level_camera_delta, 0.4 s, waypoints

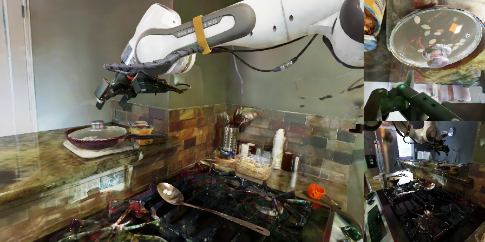R -226 99 696, -52 79 31, -51 0 -86, 88. Camera 413, 1 18 98, 100 -6 0

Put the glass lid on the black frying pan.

R498497500500499501500
